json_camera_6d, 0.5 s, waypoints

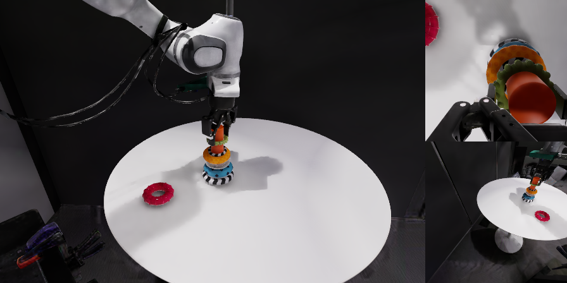R 18 -8 811, -6 85 53, 64 -37 67, 65. Camera 537, -2 -88 -48
{"arm": {"position": [0.018, -0.008, 0.811], "rotation": [-0.767, -0.377, 0.519, 0.639, -0.373, 0.673], "gripper": 0.065}}

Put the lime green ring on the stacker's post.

{"arm": {"position": [0.017, 0.003, 0.822], "rotation": [-0.774, -0.396, 0.495, 0.631, -0.403, 0.663], "gripper": 0.080}}
